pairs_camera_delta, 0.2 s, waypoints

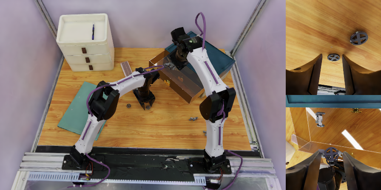R 161 -161 952, 9 0 100, 63 78 -6, 44. L 23 61 1058, 1 50 87, 88 -41 23, 38. Camera 957, -1 -51 -86

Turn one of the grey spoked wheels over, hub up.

R: position x=+3 y=+3 z=+11 rotation rx=+0.4 ry=+0.2 rz=+0.0 grip=-6 | L: position x=+1 y=-3 z=-3 rotation rx=-0.1 ry=+0.3 rz=-0.3 grip=-6
